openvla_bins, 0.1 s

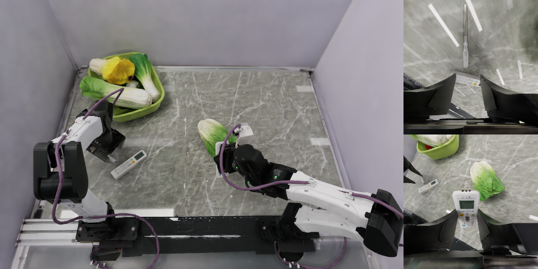R 71 71 902, -45 -42 79, 89 -17 42, 49. L -338 70 1006, -27 39 88, 50 -73 47, 64. Camera 969, 3 -51 -86

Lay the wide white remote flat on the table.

123 128 125 137 123 122 112 135 129 123 125 141 121 229
